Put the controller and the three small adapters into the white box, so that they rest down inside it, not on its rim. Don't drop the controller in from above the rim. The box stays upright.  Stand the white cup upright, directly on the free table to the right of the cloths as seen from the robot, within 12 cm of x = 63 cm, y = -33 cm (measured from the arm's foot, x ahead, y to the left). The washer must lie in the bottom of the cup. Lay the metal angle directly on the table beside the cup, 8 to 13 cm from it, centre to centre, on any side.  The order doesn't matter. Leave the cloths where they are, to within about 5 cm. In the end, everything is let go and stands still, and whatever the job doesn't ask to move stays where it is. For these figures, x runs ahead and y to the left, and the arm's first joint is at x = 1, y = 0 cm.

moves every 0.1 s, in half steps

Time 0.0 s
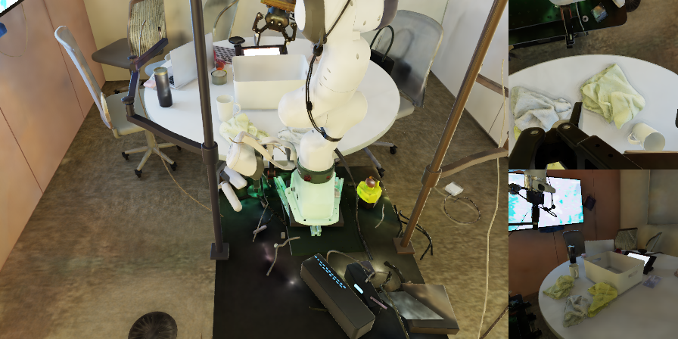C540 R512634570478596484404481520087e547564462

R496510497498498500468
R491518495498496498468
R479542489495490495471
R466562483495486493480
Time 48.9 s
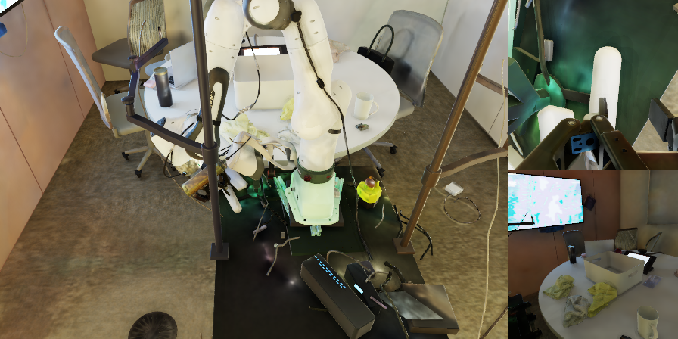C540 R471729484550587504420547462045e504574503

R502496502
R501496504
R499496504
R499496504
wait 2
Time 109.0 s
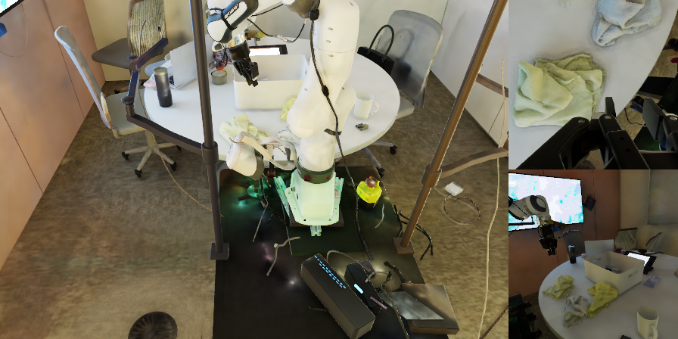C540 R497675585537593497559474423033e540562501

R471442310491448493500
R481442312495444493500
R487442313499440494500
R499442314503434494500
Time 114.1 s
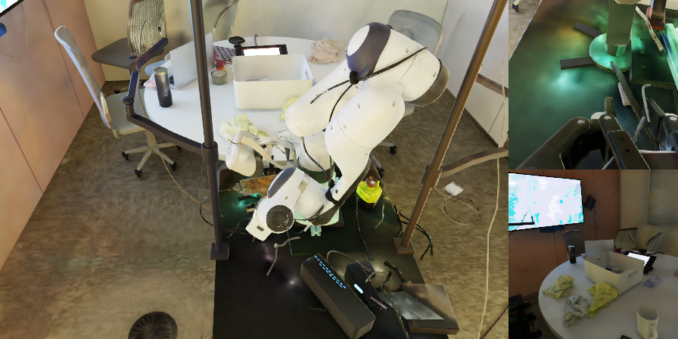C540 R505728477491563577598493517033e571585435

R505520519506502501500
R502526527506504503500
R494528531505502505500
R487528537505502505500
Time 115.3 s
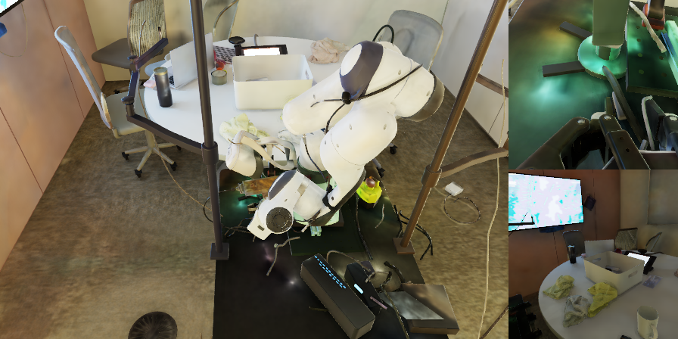C540 R507735484493561579599493514033e568591428

R489504507
R487504506
R489504507502498500466
R491504505502498500466
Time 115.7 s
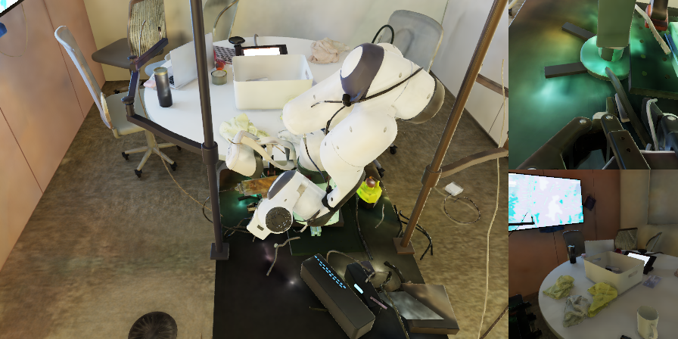C540 R506735485493561579599493515026e568592427

R494502503502500500469
R496502497502500500478
R499502496500500500487e508506497
R501502494500500500489
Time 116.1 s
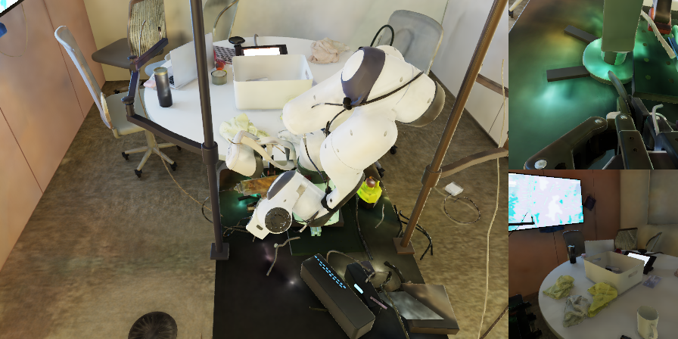C540 R505735486492560580599492515010e568593426

R501502494500500500489
R501502494500500502489
R501502492
R501502492
R501502492
R501502492
R501502492
R501502492
R501502492
R502494484
R503486478
R504466456
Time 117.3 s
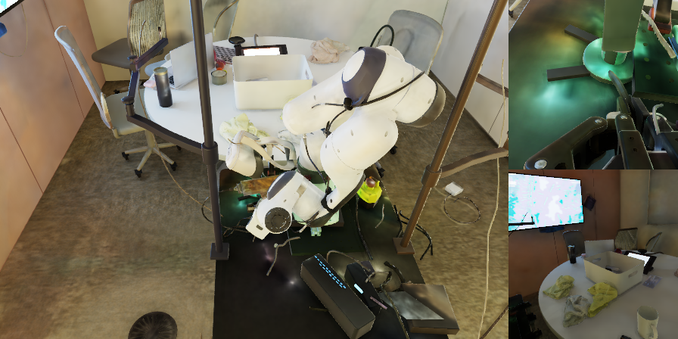C540 R505735485492560580599493516010e570593427

R507446434
R513424419500502500490
R522412410500504498490
R527394403499508496490
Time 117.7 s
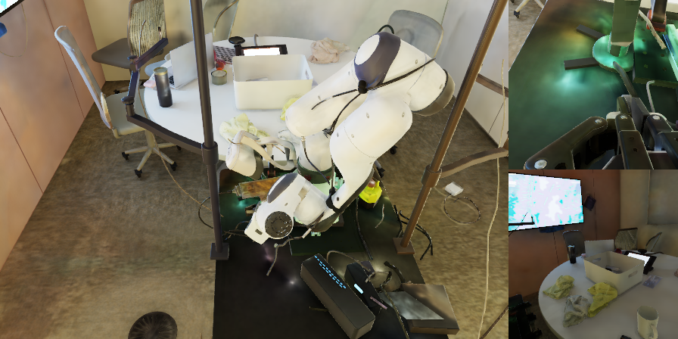C540 R504727474491560579598493516010e575588434

R532380399499514496490
R534356396497520495490
R536338396495522493490
R537328420493520491490
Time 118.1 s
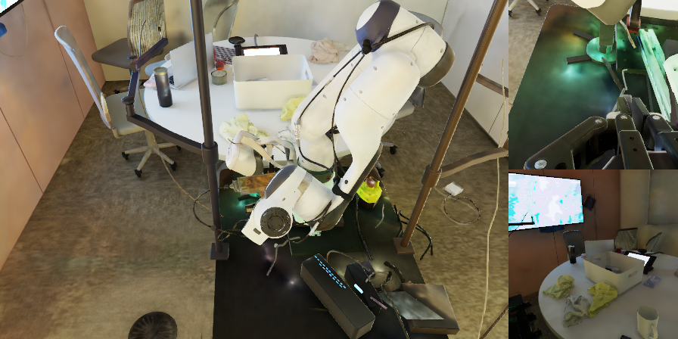C540 R506707457498563578599491509010e577577449

R538326447491516489490
R534330490490510486490
R529336524490502485490
R521338565488492482490
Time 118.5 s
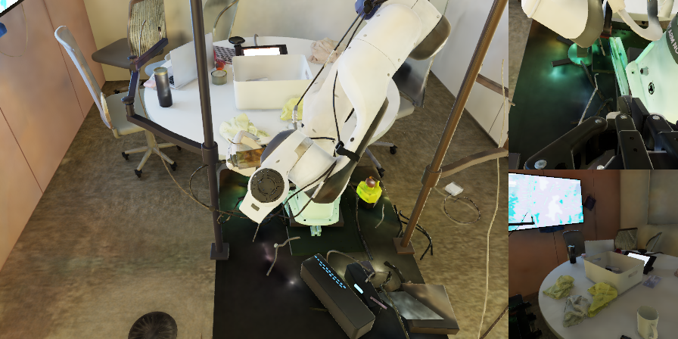C540 R511683451509569572598483504010e582571467

R515336597486486484490
R507350628482488487490e641572634
R504368650479492489490e631584623
R496400673475504493490
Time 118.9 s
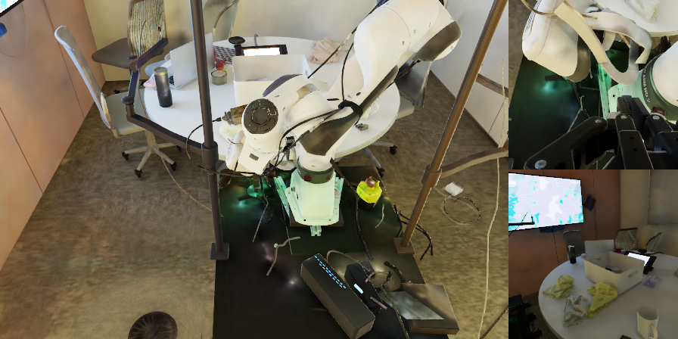C540 R510661465512576563597476510010e597578483

R491426686473516492490
R480460703469534494490
R475484715467548493490
R466514715467562493490
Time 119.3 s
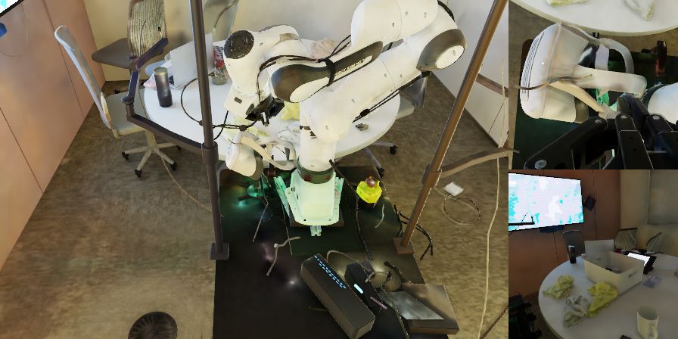C540 R505653491521586546597477500010e605585486

R459534712467570493490
R457552708469574494490
R460560704471576492490
R468560708475574489490
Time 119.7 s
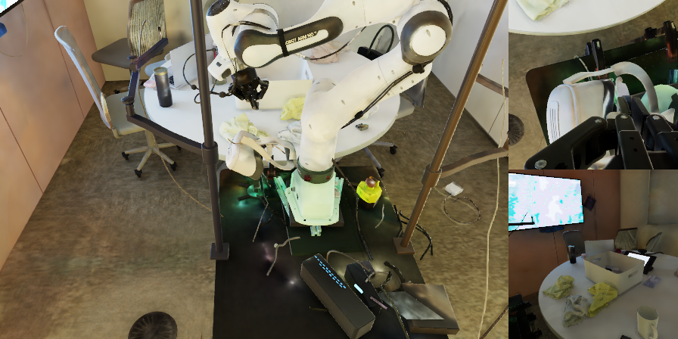C540 R499658520527594520593479470010e594577477

R475558713480570487490
R491556717486566486490
R504558721490562486490
R522556723496556485490
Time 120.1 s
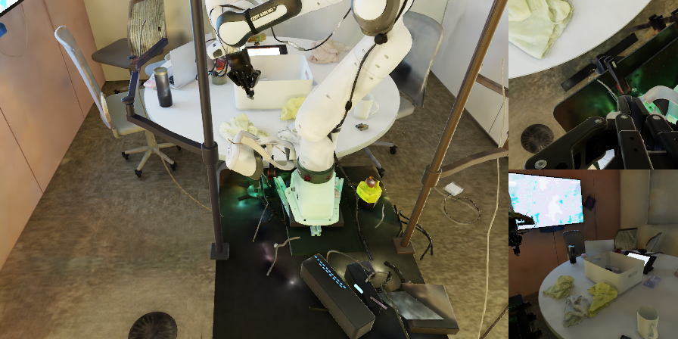C540 R496664549528596501579477443010e571564483

R536554723500552486490
R550552721506548485490
R559552720510544485490
R569550715512540486490
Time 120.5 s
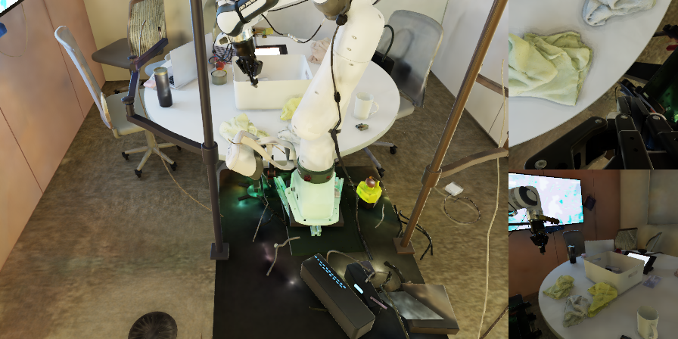C540 R501668580526596497562480424010e553561495

R576550712514538484490
R582550709516534484490
R585550705516534486490
R585552701516532486490
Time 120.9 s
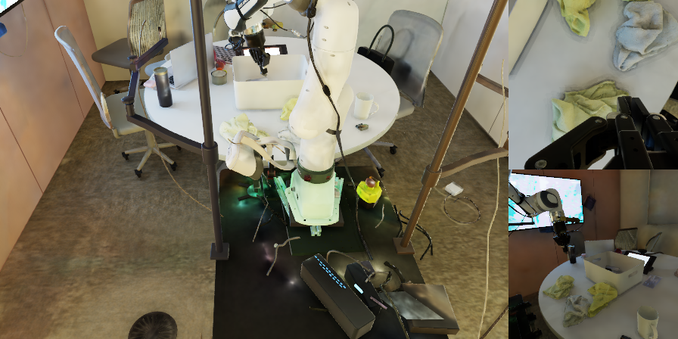C540 R511672610527596502547489413010e540563508

R587552702516534488490
R589552702518532486490
R589554704518532486490
R589556704518532486490e429602648
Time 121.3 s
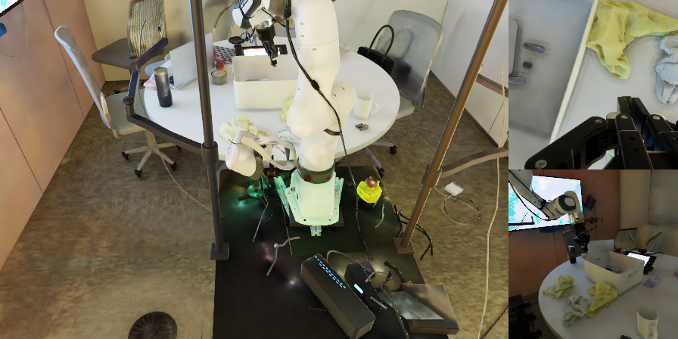C540 R523675639528596509532499405010e529571523

R587560704518532488490e445618654
R581578693516530488490
R574596682514530490490
R561624656510526489490
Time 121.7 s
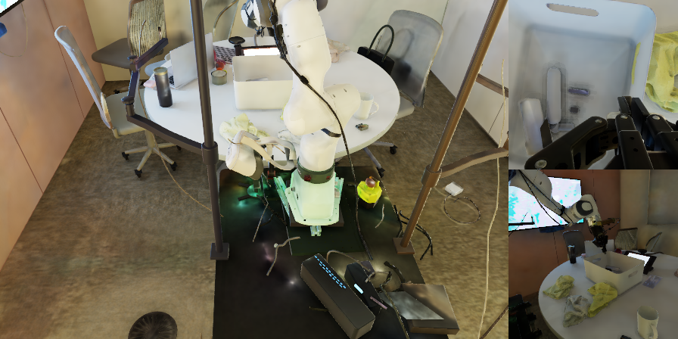C540 R534679663530594514520508402010e525582539

R550646636509524491490
R540668608505520491490
R532680587505516491490
R524684562501512492490
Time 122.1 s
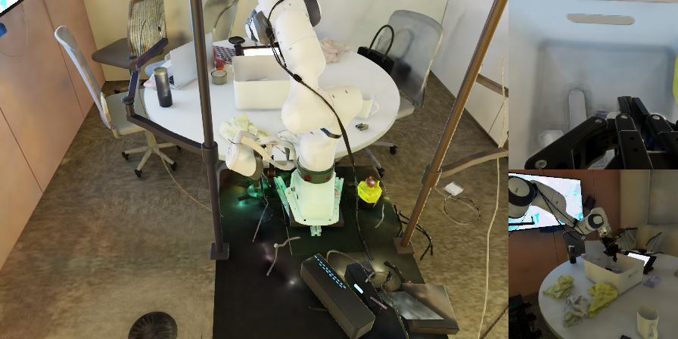C540 R540699681532593516512513402010e524603556

R518684543501510492490
R514668528499508494490
R513652520499506494490e514614544
R512626514499506494490
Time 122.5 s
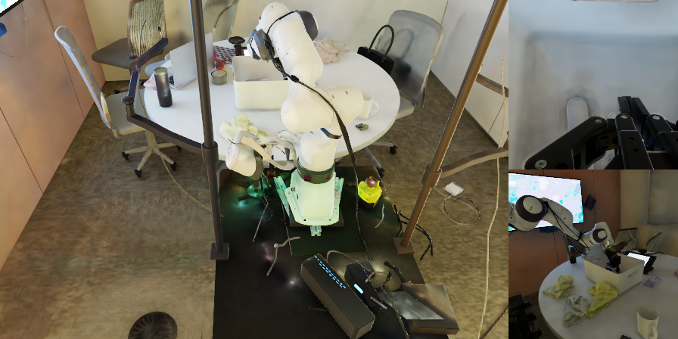C540 R541718685533593516511513401010e524617562

R513604510499506494490
R516586504499506492490
R514578500499506492490
R512570498499504492490
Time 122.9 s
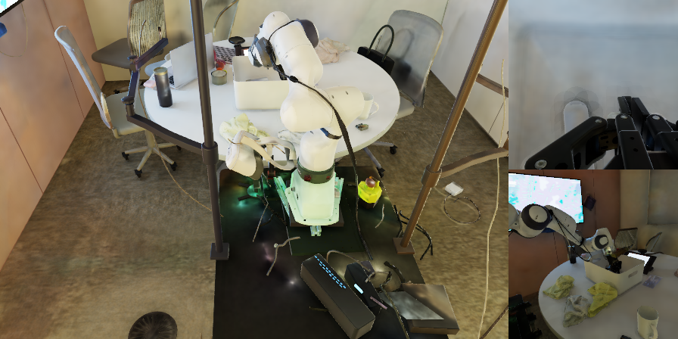C540 R542728687532594516510513401010e526625565

R513566494499504492490
R513556492499504492490
R514546490497504492490
R514540490497506492490
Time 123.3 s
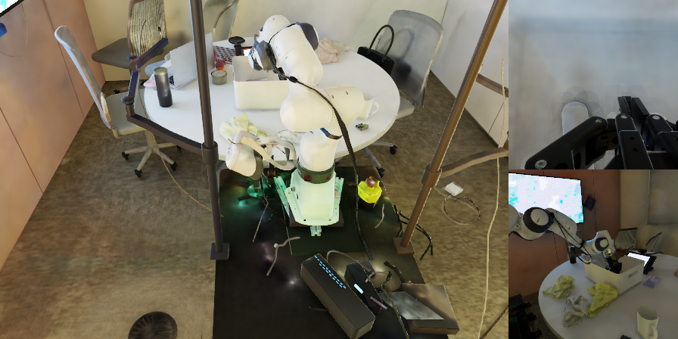C540 R541732688532593517511514402010e526628566

R514536490497506492490
R514536488497506492490
R514538484495504491490
R514534486495504491490
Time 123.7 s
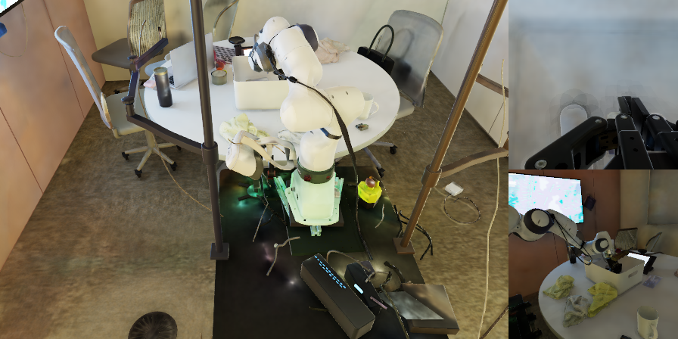C540 R542734688533593517510514401010e527629566

R510524489497502494490
R505508495
R502496498
R500490500
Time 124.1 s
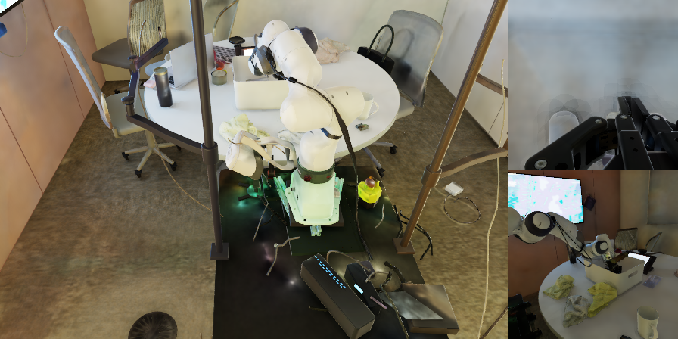C540 R543738687535592515509513401010e526632566

R500490500
R500494498
R501498496
R501498494
R501498494
R501498494
R501498494
R501498494
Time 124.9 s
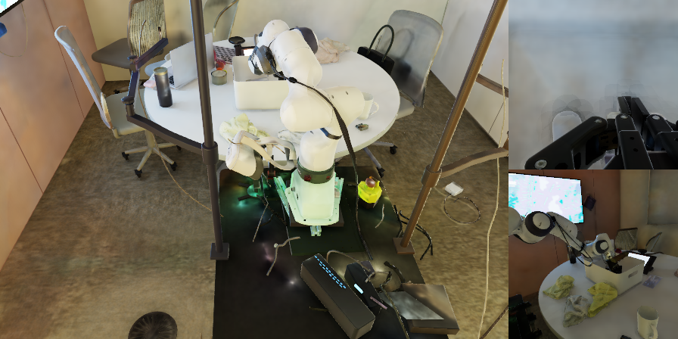C540 R543737687535592515509513401010e527632566

R501498494498500500521
R501498496500500500521
R499498496500500500520
R498498498500500500512
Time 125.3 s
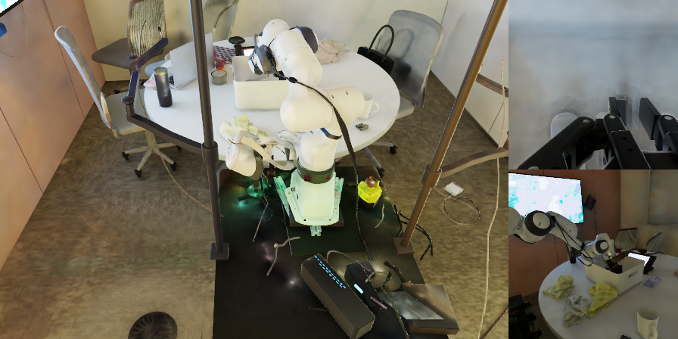C540 R544737687536592515509512401029e527631566

hold
R496500499
R496502499
hold
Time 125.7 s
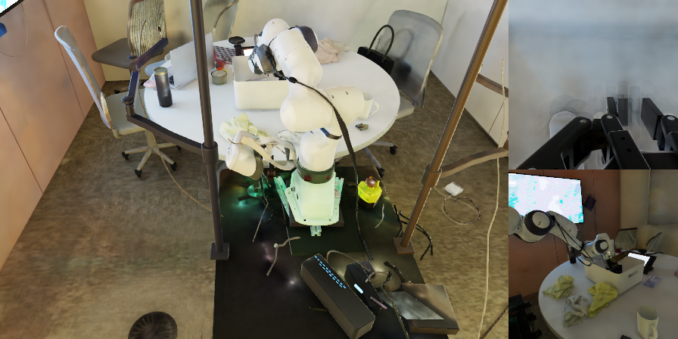C540 R543736686535592515509512401031e526631566

hold
hold
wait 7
R502488500
R500476500
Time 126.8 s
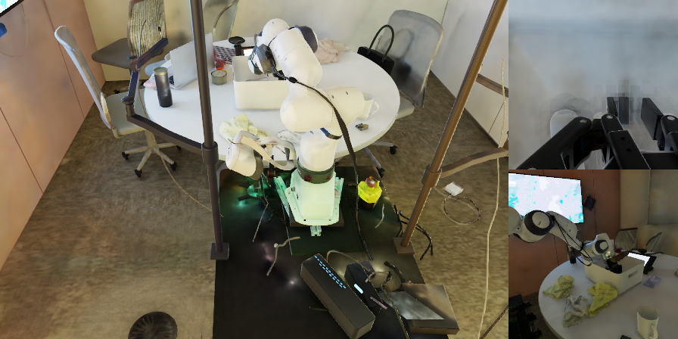C540 R543736686535592515509513401031e526631566

R499444496
R495414489
R494374467
R494344443
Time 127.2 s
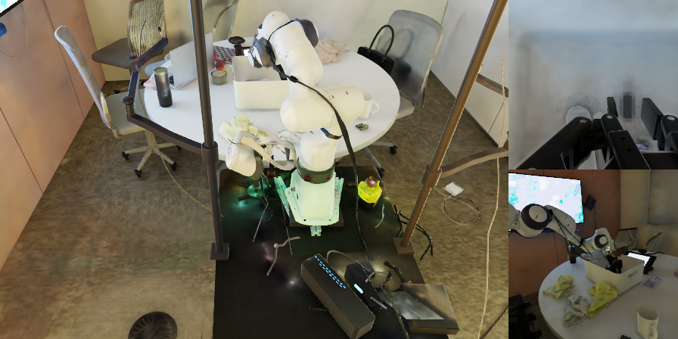C540 R543727688535592517509515402031e526625565

R495328417494500499500
R498324397492500501500
R499340391492500501500
R501358391492498501500
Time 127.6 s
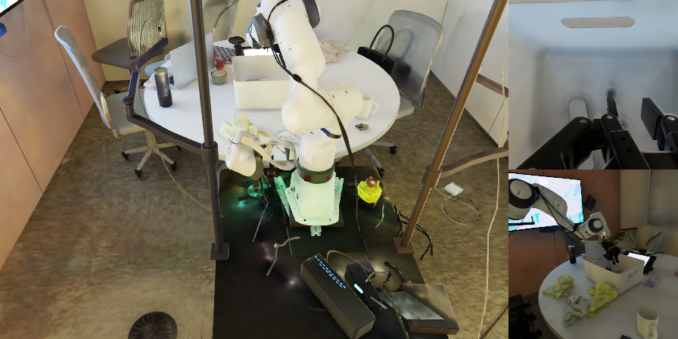C540 R542702680536592518508516402031e523603556

R501388405492498501500
R501410417492498501500
R502438440492498499500e519438452
R504456456494498499500e517458466
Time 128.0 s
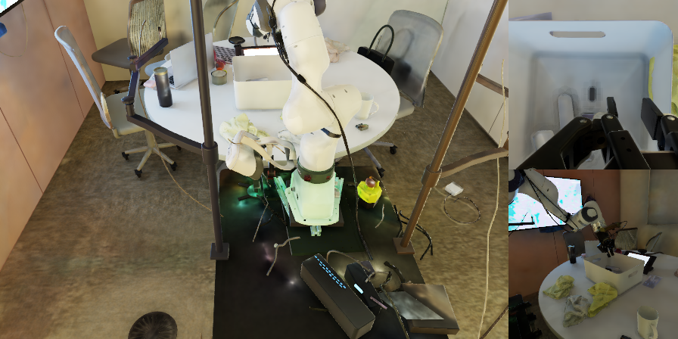C540 R542685669535592516509514401031e525588545

R504476472
R502488484
R499494492
R499496496
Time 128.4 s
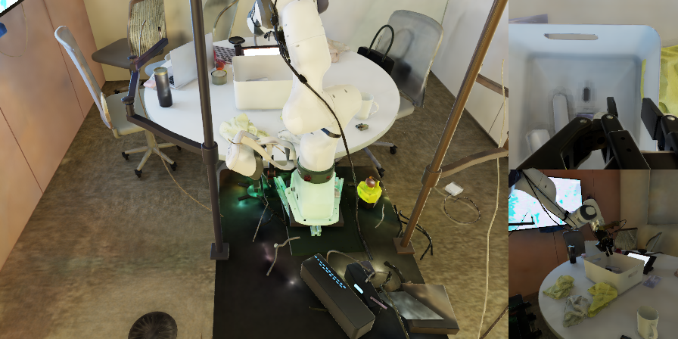C540 R542684666535592516509513401031e526585543

R498494498
R498494500
R498492500
R500494500
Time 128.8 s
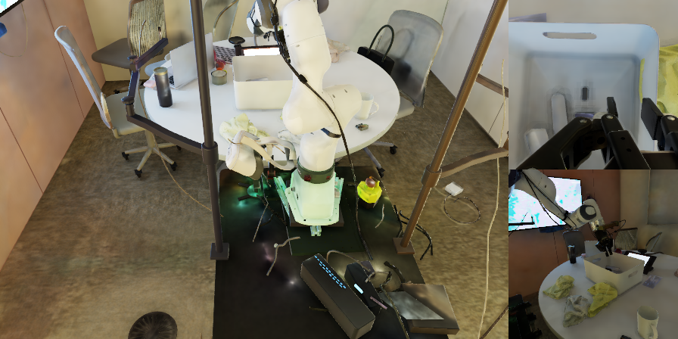C540 R542684666535592515509513401031e526585543

R500494502
R501496504
R501498506
R501500506
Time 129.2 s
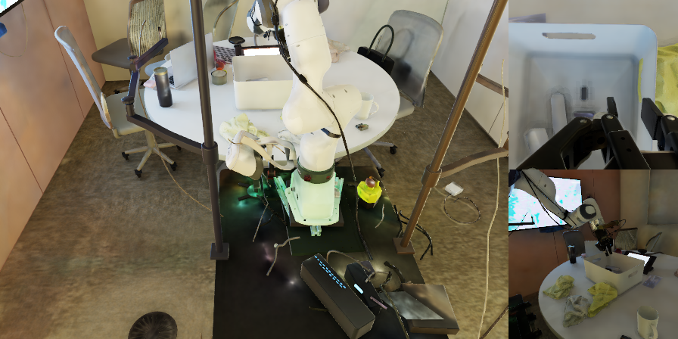C540 R542683666535593515509512401031e526585542

R501502506
R501502504
R499504504
R499504504
R499504504
R501504504
R501504504
R502504502
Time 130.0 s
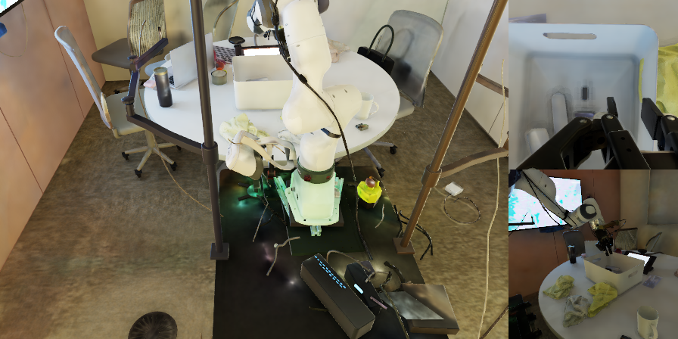C540 R542683666535593515509512401031e526585543

hold
hold
hold
hold
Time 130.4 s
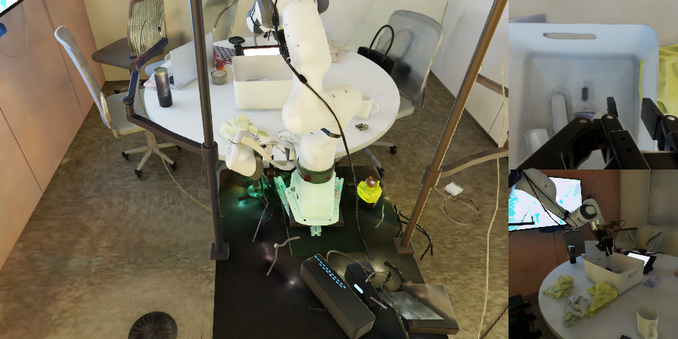C540 R542683666535592515509512401031e526585543

hold
hold
hold
hold
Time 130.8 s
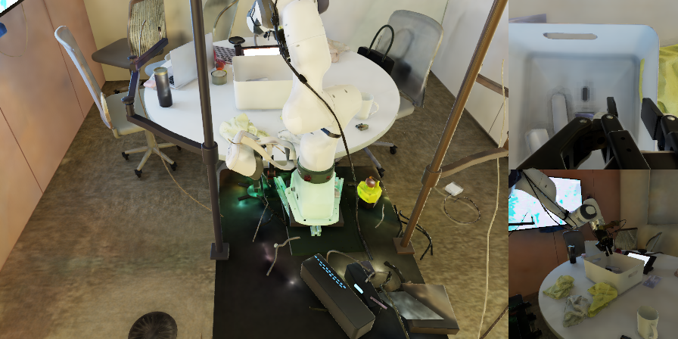C540 R542683666535592515509512401031e526585543

done
